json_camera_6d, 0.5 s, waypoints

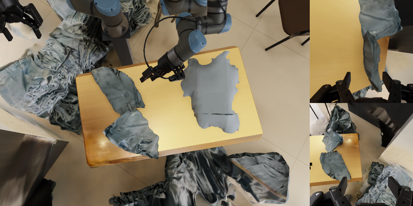R -420 -209 671, 3 62 78, -99 9 -4, 88. L -38 -110 971, -66 44 61, -61 17 -78, 74. Camera 1666, 0 -17 -98
{"right": {"position": [-0.420, -0.209, 0.671], "rotation": [0.097, 0.777, -0.622, -0.995, 0.095, -0.036], "gripper": 0.088}, "left": {"position": [-0.038, -0.110, 0.971], "rotation": [0.443, 0.882, -0.159, -0.609, 0.165, -0.776], "gripper": 0.074}}

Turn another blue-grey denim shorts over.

{"right": {"position": [-0.420, -0.209, 0.671], "rotation": [0.097, 0.777, -0.622, -0.995, 0.095, -0.036], "gripper": 0.088}, "left": {"position": [-0.067, -0.103, 0.988], "rotation": [0.467, 0.871, -0.151, -0.415, 0.065, -0.907], "gripper": 0.074}}
